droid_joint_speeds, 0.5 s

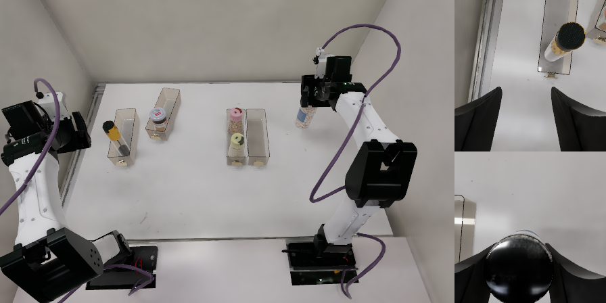R joints -2 102 88 -29 -4 -4, 479 -312 192, 73 5 -68, 6 -100 -1, 57. L joints 27 68 65 -39 13 11, 300 429 231, 75 14 -65, 18 -98 0, 64. Camera -131 -2 849, 52 -2 -85, -2 -100 1

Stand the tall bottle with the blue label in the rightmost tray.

[0.30, 0.01, 0.07, -0.09, 0.23, 0.20, 0.60, 0.00, 0.00, 0.00, 0.00, 0.00, 0.00, 0.34]
